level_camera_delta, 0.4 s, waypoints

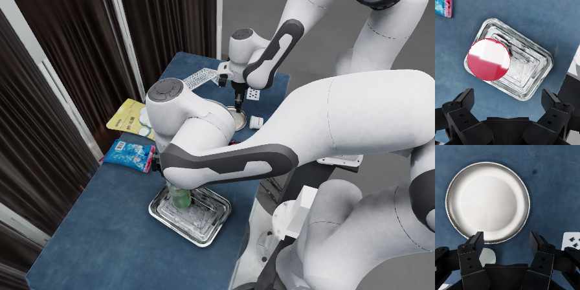R 95 889 820, 4 100 -1, 18 0 98, 58. L -97 711 388, 0 100 -1, 100 0 -3, 85. Camera 965, 0 82 57, 100 0 0

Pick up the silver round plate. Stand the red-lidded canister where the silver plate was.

R481518526501501503501 L481513527501488500500
